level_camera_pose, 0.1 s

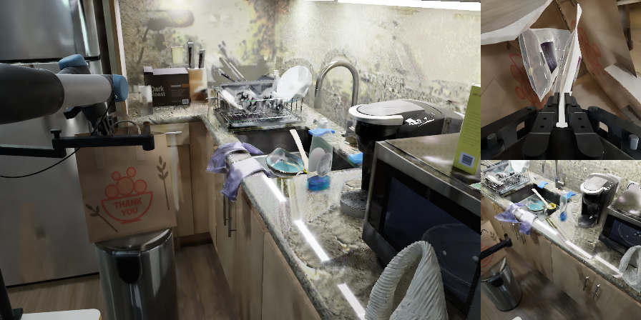R -437 478 1253, 25 96 13, 11 -16 98, 7. Camera 601, 0 39 92, 100 0 0
R391619563525596513511484598007

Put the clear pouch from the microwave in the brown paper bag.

R391619564525596513511484598030
